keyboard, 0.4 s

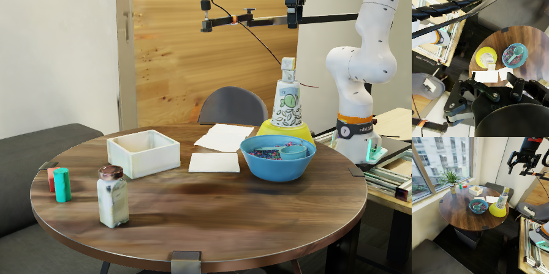R 229 98 1198, 1 100 1, -35 1 -94, 88. Camera 431, 0 32 95, 100 0 0

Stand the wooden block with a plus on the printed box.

esc
